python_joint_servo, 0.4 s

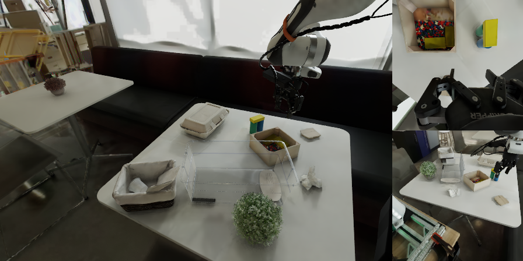R joints -8 37 -30 -108 35 137 62, 516 -358 101, 6 8 -100, 84 -53 1, 76. Camera 272 471 573, 55 -62 -56, -77 -63 -7
arm.servo_j([-0.140, 0.645, -0.524, -1.892, 0.603, 2.391, 1.090])
arm.gripper.move(0.076)

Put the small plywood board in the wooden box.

arm.servo_j([-0.204, 0.643, -0.556, -2.047, 0.605, 2.533, 1.038])
arm.gripper.move(0.077)
